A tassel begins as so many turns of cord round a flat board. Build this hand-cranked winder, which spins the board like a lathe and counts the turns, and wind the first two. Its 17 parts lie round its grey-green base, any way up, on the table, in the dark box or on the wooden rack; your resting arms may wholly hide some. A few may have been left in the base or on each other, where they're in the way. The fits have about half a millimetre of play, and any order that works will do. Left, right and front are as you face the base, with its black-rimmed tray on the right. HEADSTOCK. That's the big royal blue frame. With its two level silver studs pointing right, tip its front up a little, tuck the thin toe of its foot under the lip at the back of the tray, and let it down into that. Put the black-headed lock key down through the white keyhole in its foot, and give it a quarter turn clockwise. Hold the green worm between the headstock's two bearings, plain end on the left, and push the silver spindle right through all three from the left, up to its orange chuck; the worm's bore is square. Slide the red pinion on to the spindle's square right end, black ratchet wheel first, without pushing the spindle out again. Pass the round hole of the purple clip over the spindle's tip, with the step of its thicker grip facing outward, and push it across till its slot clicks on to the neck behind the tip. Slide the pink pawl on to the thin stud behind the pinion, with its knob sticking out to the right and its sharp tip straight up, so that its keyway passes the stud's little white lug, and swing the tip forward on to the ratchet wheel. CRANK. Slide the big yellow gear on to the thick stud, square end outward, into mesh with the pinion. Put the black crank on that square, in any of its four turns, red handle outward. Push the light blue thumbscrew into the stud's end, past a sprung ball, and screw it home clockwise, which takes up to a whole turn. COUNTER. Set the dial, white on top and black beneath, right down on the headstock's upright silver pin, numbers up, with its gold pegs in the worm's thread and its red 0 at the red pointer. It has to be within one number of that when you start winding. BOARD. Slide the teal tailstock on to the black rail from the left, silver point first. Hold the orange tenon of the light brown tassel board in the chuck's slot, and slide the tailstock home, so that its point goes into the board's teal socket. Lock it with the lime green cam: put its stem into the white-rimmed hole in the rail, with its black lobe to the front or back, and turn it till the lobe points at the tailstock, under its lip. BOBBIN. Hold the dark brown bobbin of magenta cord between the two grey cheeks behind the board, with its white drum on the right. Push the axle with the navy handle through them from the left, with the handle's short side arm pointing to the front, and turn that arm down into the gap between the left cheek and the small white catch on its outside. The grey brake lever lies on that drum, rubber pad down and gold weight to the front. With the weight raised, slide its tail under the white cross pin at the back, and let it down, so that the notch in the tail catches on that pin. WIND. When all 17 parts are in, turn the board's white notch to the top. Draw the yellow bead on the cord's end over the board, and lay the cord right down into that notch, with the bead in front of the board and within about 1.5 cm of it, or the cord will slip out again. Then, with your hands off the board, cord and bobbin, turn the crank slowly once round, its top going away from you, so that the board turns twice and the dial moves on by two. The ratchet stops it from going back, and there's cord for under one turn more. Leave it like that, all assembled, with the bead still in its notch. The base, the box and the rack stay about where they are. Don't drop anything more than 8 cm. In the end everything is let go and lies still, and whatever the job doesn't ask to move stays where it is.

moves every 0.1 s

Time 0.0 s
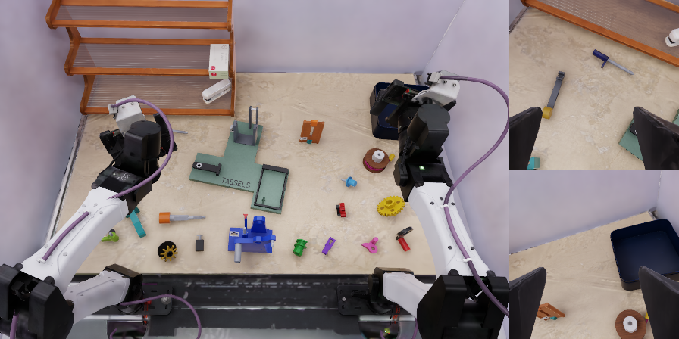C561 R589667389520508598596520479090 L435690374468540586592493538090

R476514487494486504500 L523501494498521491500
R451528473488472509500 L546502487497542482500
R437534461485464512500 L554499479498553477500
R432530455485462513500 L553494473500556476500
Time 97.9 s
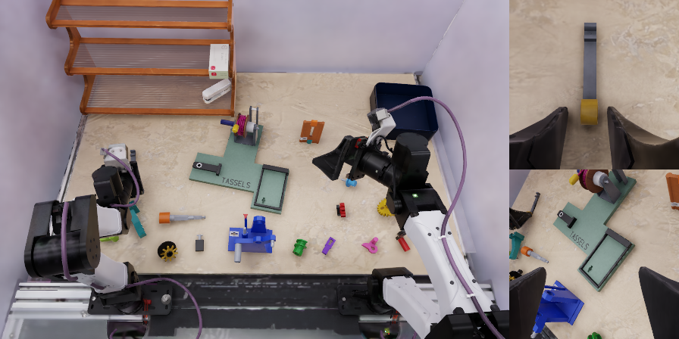C561 R546687360437531571575549545090 L415737373488547587599499514040

hold
hold
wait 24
L501499492498500499500
L502499485496500499500
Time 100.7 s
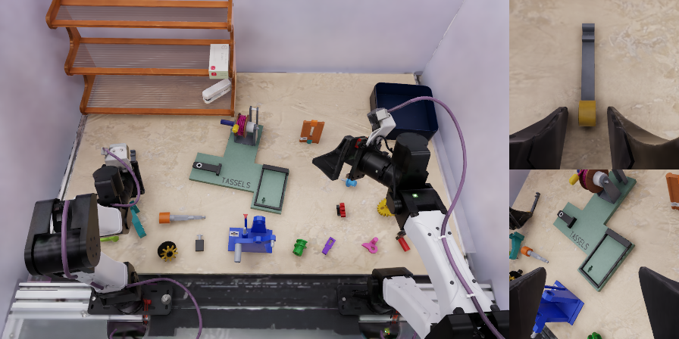C561 R546687360437531571575549545090 L415737373488547587599499514040

L504497475495500499500
L505498469494500499500
L506506465492501498500
L506504462493500498500
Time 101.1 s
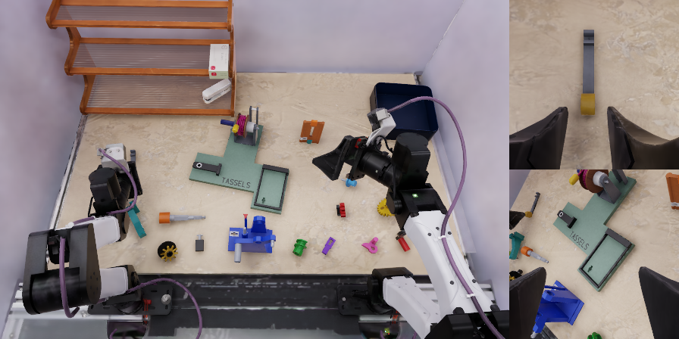C561 R546687360437531571575549545090 L416730369488545588599500514040

L505497461496500499500
L504499467497500499500
L502506476496500499500
L502522482491500498500
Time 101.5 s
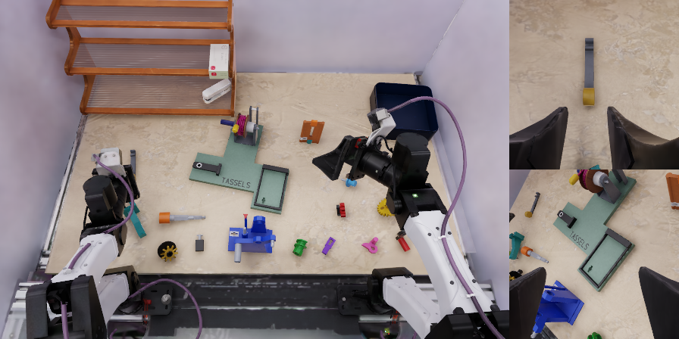C561 R546687360437531571575549545090 L416723364487539591599500514040

L503529483489500498500
L502525484491500498500
L501518487494500498500
L500515489495500498500
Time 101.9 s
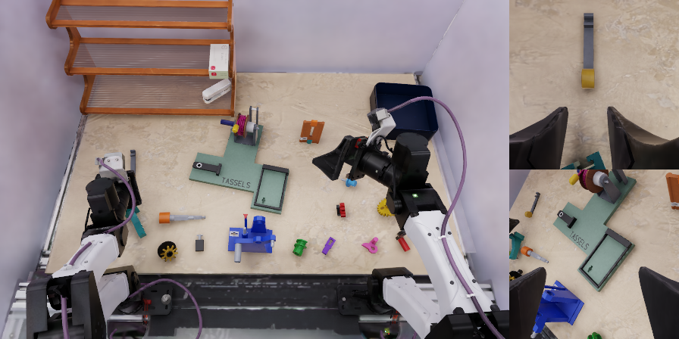C561 R546687360437531571575549545090 L417729361488546588599500514040

L501507494
L500501499
L501499501
L500498501
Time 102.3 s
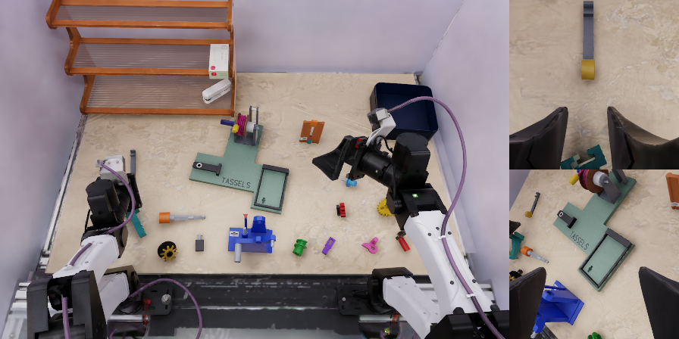C561 R546687360437531571575549545090 L417730360488548587599499514040

L500498501
L500498501
hold
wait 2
L498500514503500501500
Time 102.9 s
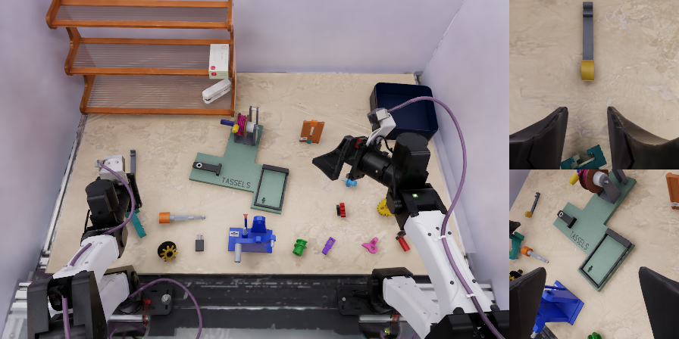C561 R546687360437531571575549545090 L417730360489548587599499514040

L496502524505499501500
L494502530507499502500
L495501530506499502500
L494491531509499502500
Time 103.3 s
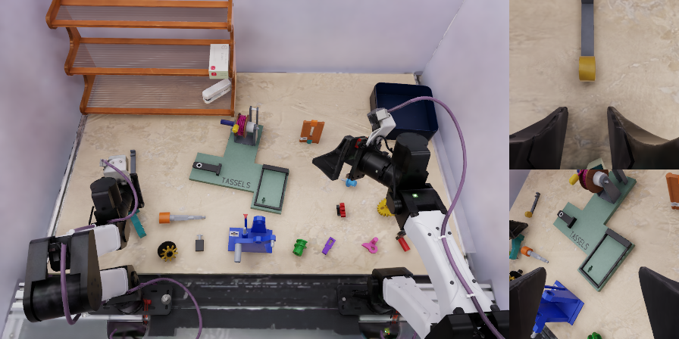C561 R546687360437531571575549545090 L417737363489552585599499514040

L494486532509499502500
L494489528507499502500
L495491524506499502500
L496493521505499501500
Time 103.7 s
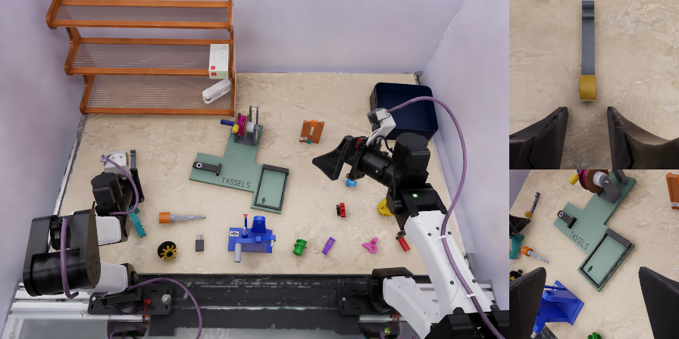C561 R546687360437531571575549545090 L416738367489550586599499514040

L496495519504499501500
L496495519504499501500
L496495519503499501500
L497494517503499501500
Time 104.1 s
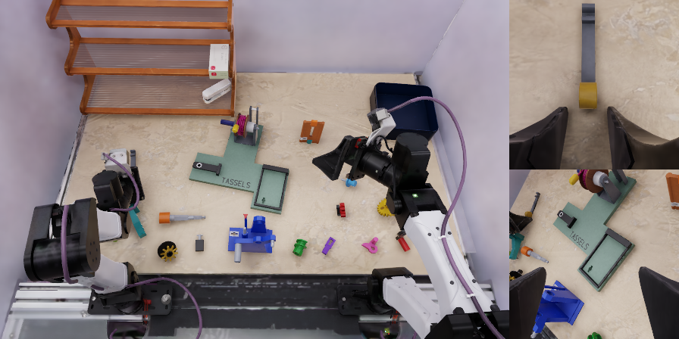C561 R546687360437531571575549545090 L415739370489550586599499514040

L498494514503499501500
L498494511503499501500
L498494510503499501500
L498494510
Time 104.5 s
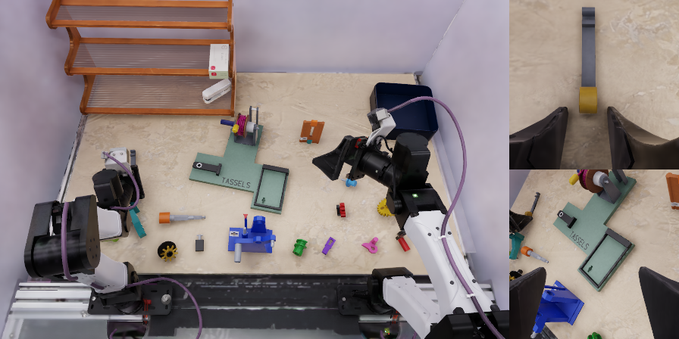C561 R546687360437531571575549545090 L415739370489550586599499514040

L498494510
L498494509
L499494507
L500496504
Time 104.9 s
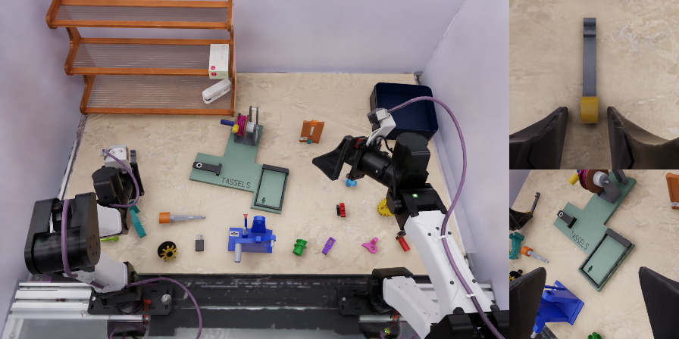C561 R546687360437531571575549545090 L415738372488548587599499514040

L501498502
hold
hold
hold
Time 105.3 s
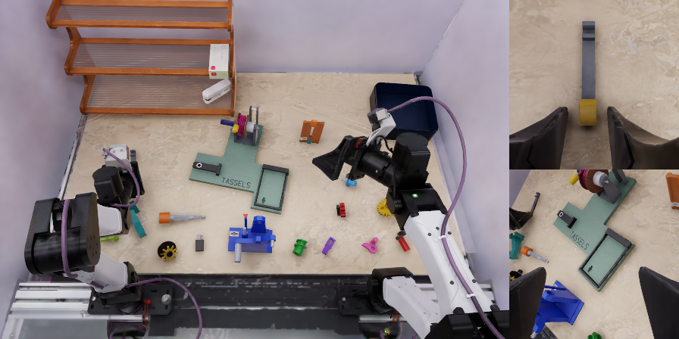C561 R546687360437531571575549545090 L415738373488548587599499514040

hold
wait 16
L500501499500500500460
L500501499500500500460
L500501499500500500472
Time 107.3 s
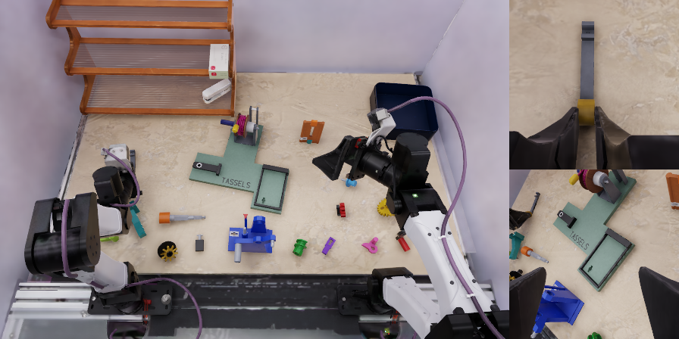C561 R546687360437531571575549545090 L415738373488548587599499514016

L500501499499500500485
L500500499500500500485
L500501499500500500485
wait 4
L501497493495500499490
L502494487491500498490
L508479487489500498490
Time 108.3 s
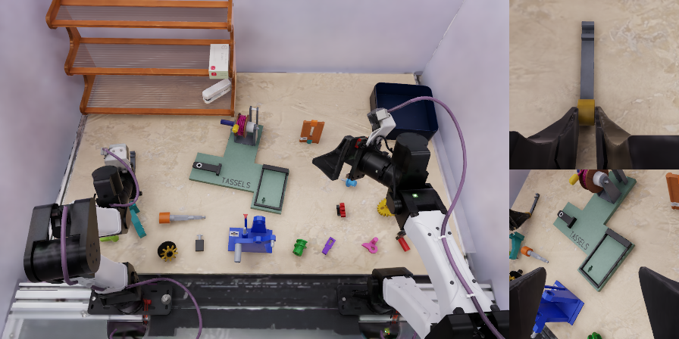C561 R546687360437531571575549545090 L415737371488551585599499514016

L512464490490499499490
L530459500490500500490
L546464504488501501490
L559474505485503501490
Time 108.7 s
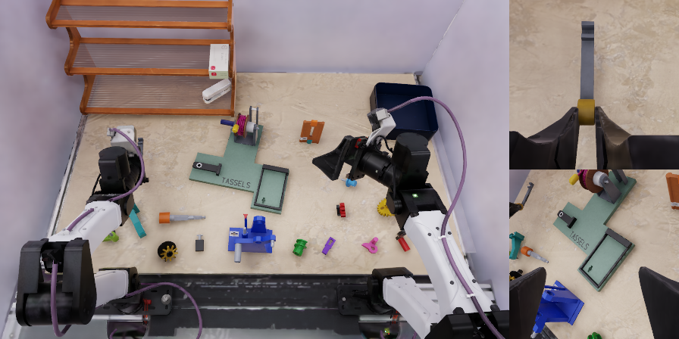C561 R546687360437531571575549545090 L427721375493553585600499508016

L561480503483504501490
L558480503483503502490
L556479504484503503490
L557478505484504503490
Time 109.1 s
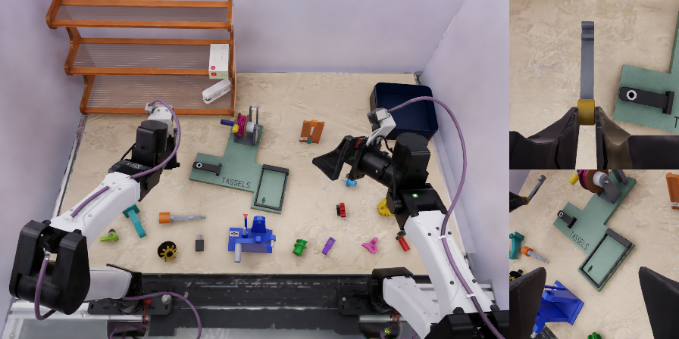C561 R546687360437531571575549545090 L450712379502562578600500497016

L557477505485504504490
L557476505485504504490
L557476504485505505490
L556476502485505505490
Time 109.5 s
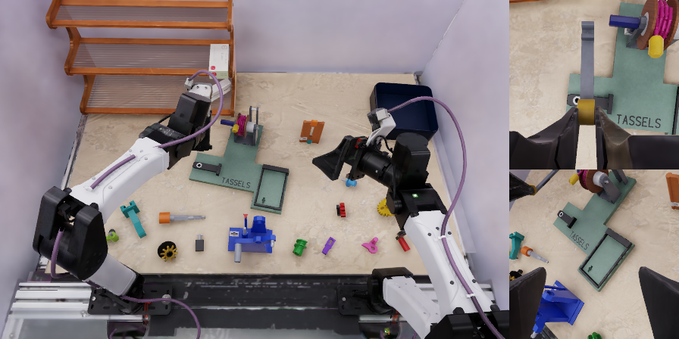C561 R546687360437531571575549545090 L473702385509570571599500488016

L554476502485505506490
L558471509488505504490
L563466517492506501490
L545488511494504502490
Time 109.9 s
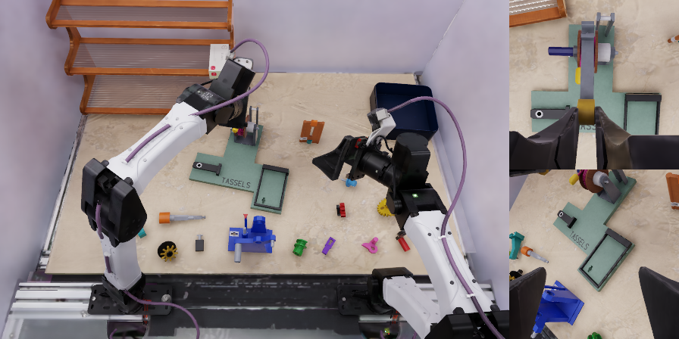C561 R546687360437531571575549545090 L496690392515573566598498480016

L525513502494503503490
L502525490492501505490
L495520491494500504490
L495513494496500503490
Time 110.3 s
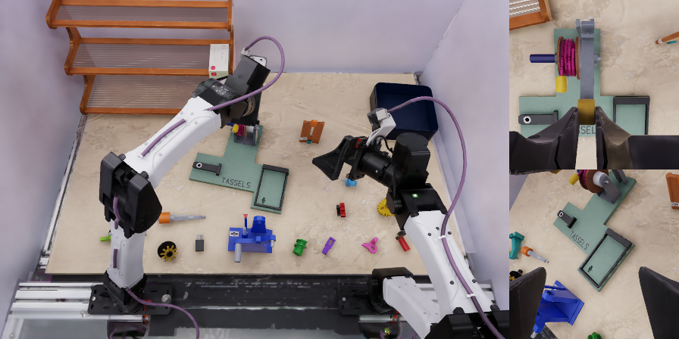C561 R546687360437531571575549545090 L500693393515576564598499478016

L496510494496500502490
L497507495497500502490
L497506496
L497505496
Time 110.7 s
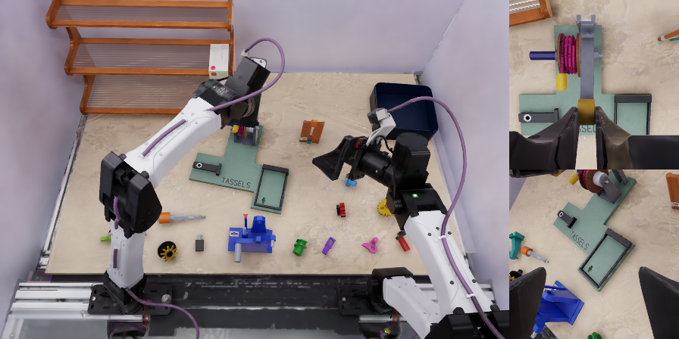C561 R546687360437531571575549545090 L500694392515576563598499478016

L497505497
L498504498
L499503499
L499503499
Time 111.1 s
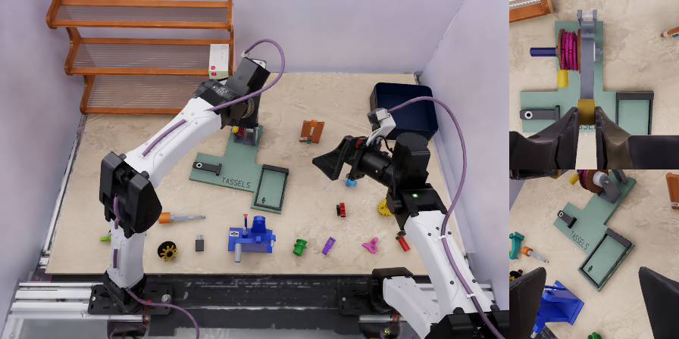C561 R546687360437531571575549545090 L499694391514577562598500478016

L500502500
hold
hold
hold
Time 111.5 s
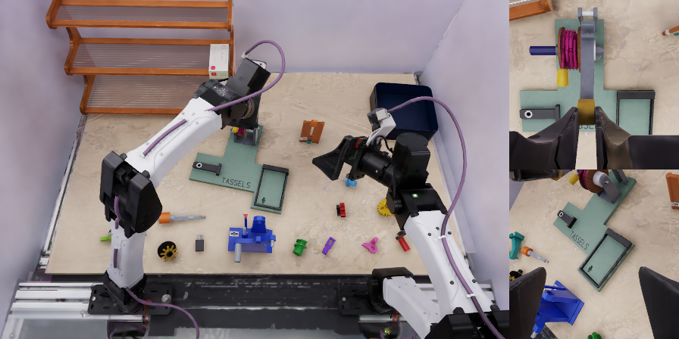C561 R546687360437531571575549545090 L499695391514578561598500478016

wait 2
L500503501500499499490
L500508503
L500508502
L501505503
L503503507502499498490
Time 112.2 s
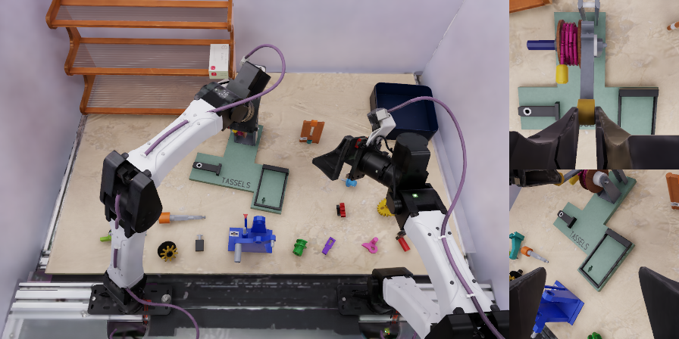C561 R546687360437531571575549545090 L499698390513579559598501478016

L505505510504499497490
L505509510503499497490
L504512508503500498490
L503508508503500498490
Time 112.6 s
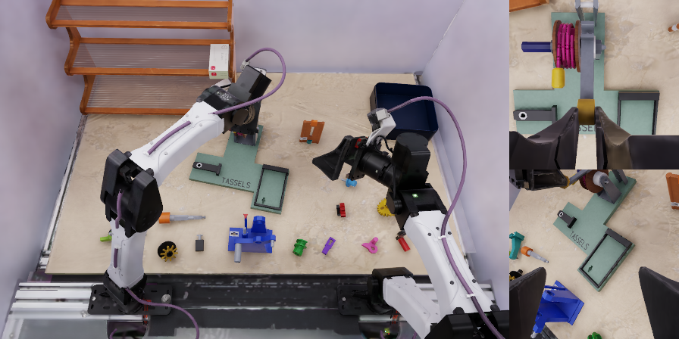C561 R546687360437531571575549545090 L499702391513579560598500479016

L503505506503500498490
L502503506503500498490
L501504505
L500505504502500499490
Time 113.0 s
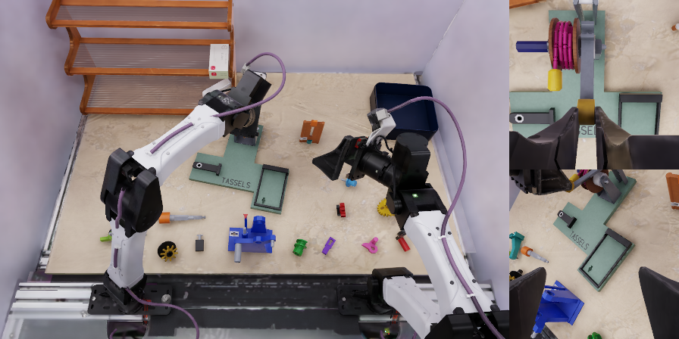C561 R546687360437531571575549545090 L499705391513580559598501479016

L500501504
L501495505503500498490
L501494505503500498490
L501495505503500498490
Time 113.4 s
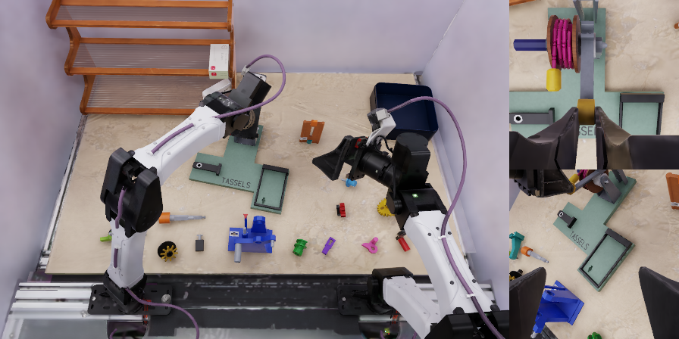C561 R546687360437531571575549545090 L499706391512580559598501479016

L501495504502500498490
L501495504
L501494504
L501495503
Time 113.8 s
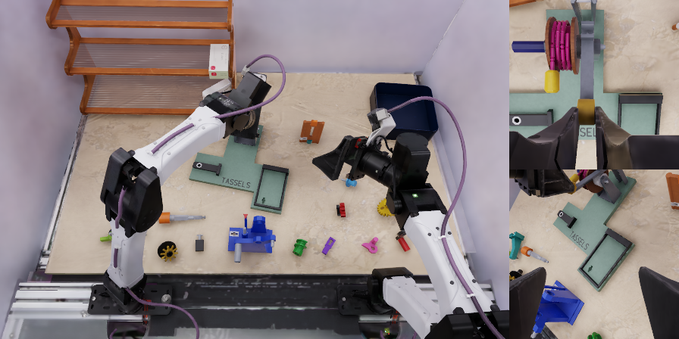C561 R546687360437531571575549545090 L500706391513579559598500478016

L501495502
L500496502
L499496501
L499496501
L499496501
L499497501
L499496501
L499497501
L499497501
L500497500
L500497500
L500497500
L500497500
L500497500
L500497500
L500497500
L500497500
L500497500
L501497500
L501499502
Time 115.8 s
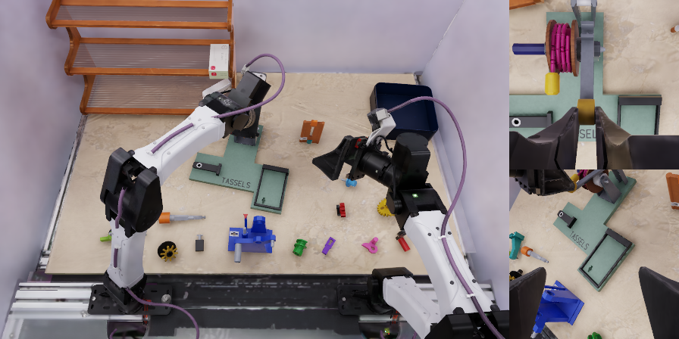C561 R546687360437531571575549545090 L500705392514579560598499478016

L502500505
L502502507
L501504506
L500508504
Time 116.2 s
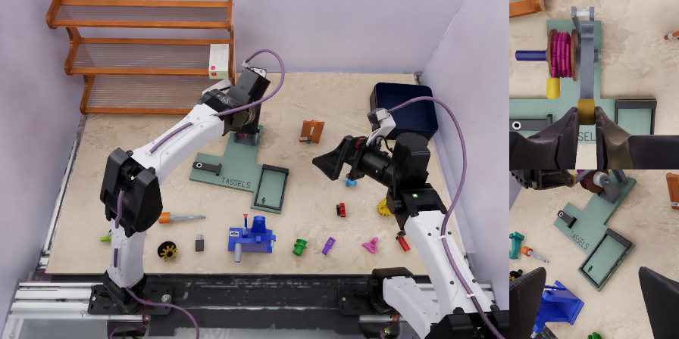C561 R546687360437531571575549545090 L500703393515577562598498479016

L500512501
L500512501
L500512501
L501512501
L500512501
L500511501
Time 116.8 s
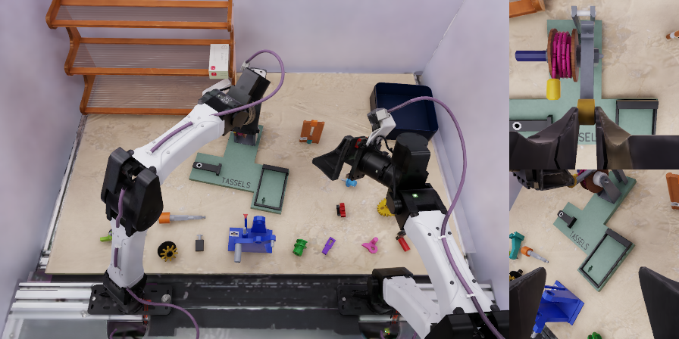C561 R546687360437531571575549545090 L500704393515578561598499478016

L500508500
L500504500
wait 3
L499501502501499500490
L497501503
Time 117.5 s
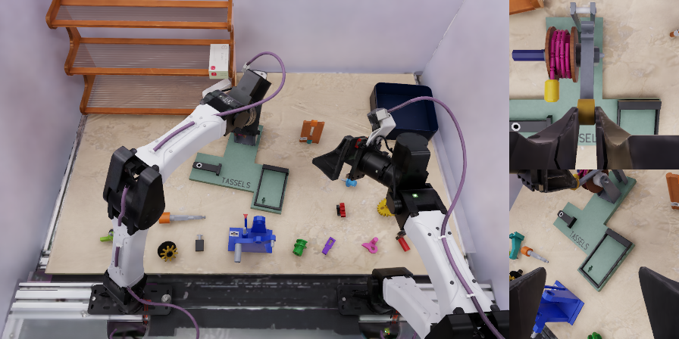C561 R546687360437531571575549545090 L501706394514578560598499478016

L497501503
L497502502
L498502501
L499502500
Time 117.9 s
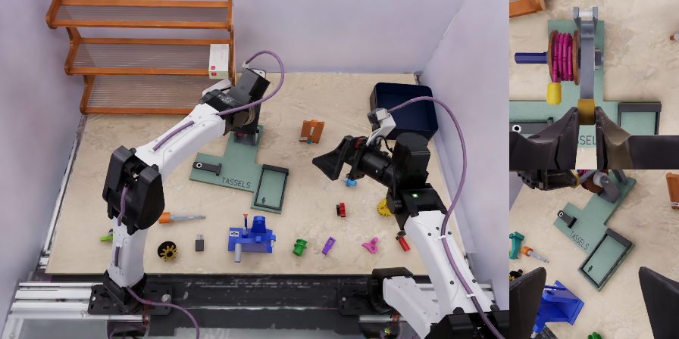C561 R546687360437531571575549545090 L500705394514578561598499479016

L499502500
L499502500
L499502500
L499502499
L499503499
L498503499
L498502499
hold
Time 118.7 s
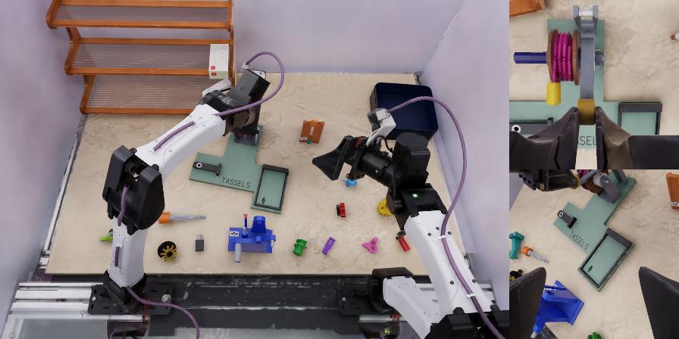C561 R546687360437531571575549545090 L500706394514578561598499479016

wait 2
L499500501
L500501503
L500502504
L500502506
L500502505
L500501505
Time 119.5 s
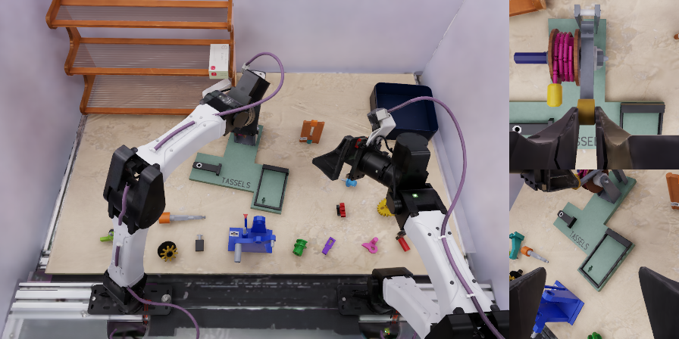C561 R546687360437531571575549545090 L500707395513579560598500479016

L501499505
L502497504
L502497504
L502497504
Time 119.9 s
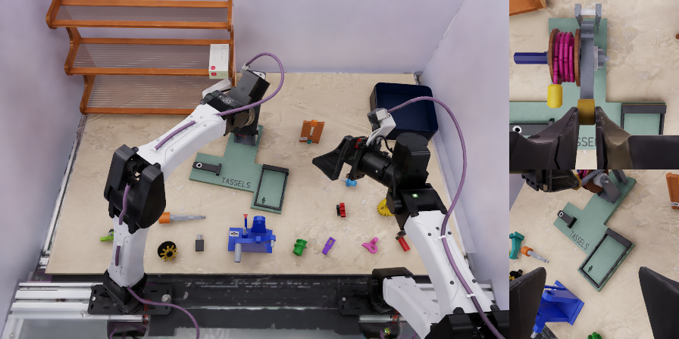C561 R546687360437531571575549545090 L500708395513579560598500479016

L502496504
L502495503
L501495502
L501497501
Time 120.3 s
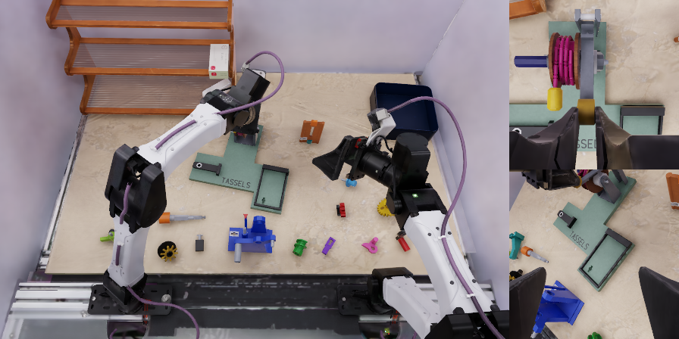C561 R546687360437531571575549545090 L500707396513578561598500479016

hold
hold
hold
hold
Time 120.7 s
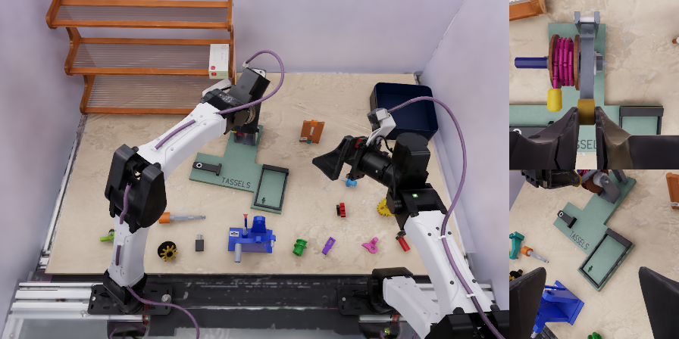C561 R546687360437531571575549545090 L500707396514578561598499479016

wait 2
L500501501
L500502502501500500490
L501503504
L501504504
L500505504
L500506504
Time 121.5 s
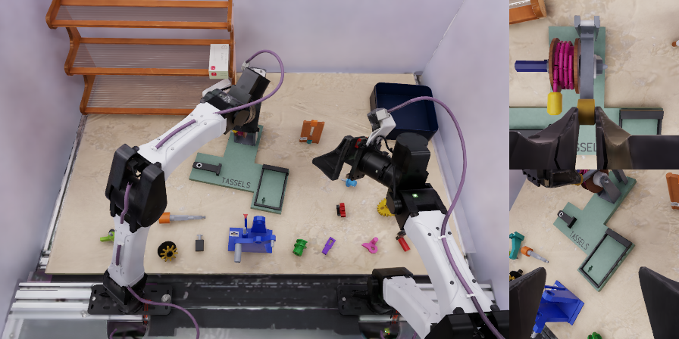C561 R546687360437531571575549545090 L500707397514577562598499479016

L500505503
L500504502
L500503501
L500503501
L500503500
L500503500
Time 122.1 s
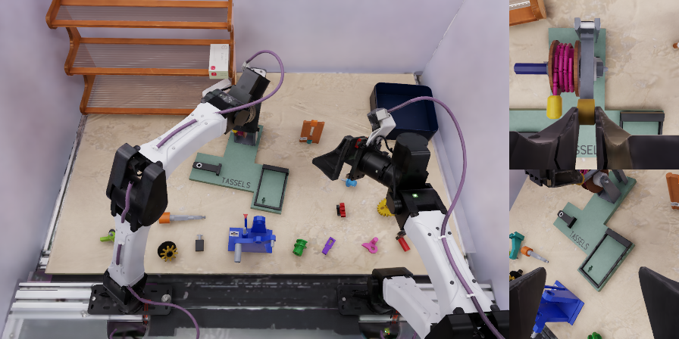C561 R546687360437531571575549545090 L500707398514577562598499479016

L500502500
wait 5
L502499504505500499490
L504497508510500497490
L503499506512500497490
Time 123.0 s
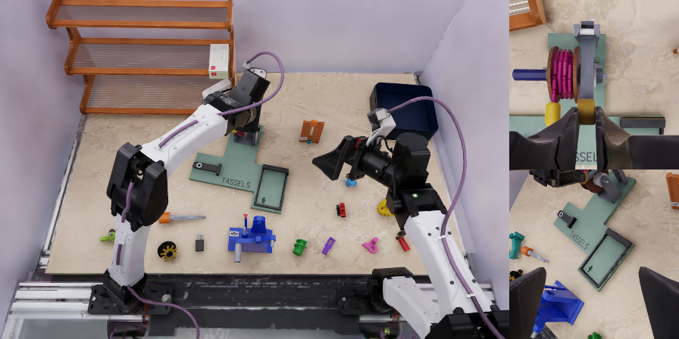C561 R546687360437531571575549545090 L501710399514575565598499479016

L502497501513500496490
L500490496511500497490
L497490492507500498490
L495491491505500500490
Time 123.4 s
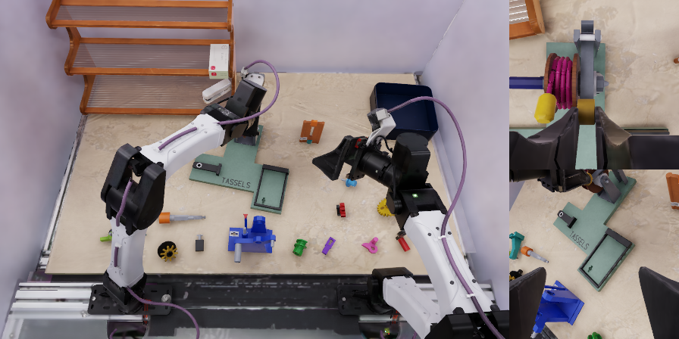C561 R546687360437531571575549545090 L501712400517569570598498479016

L495493489504500501490
L494495487503500502490
L494495488
L494495489
